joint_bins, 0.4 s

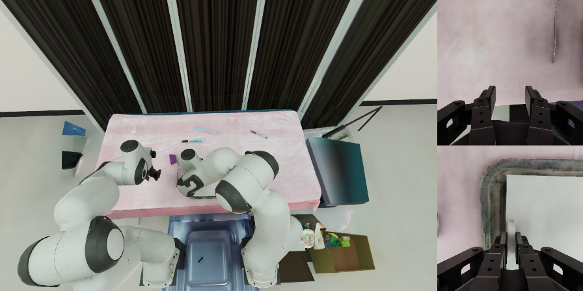R joints 38 20 5 -136 -2 156 -4, 365 100 47, -1 2 -100, 6 -100 -2, 9. L joints -10 -25 22 -163 14 139 -44, 341 311 172, 0 0 -100, -3 -100 0, 36. Camera -106 -43 1213, 53 0 -85, -1 -100 0

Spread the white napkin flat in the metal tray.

127 130 129 130 130 128 127 0 128 128 128 128 128 128 128 107
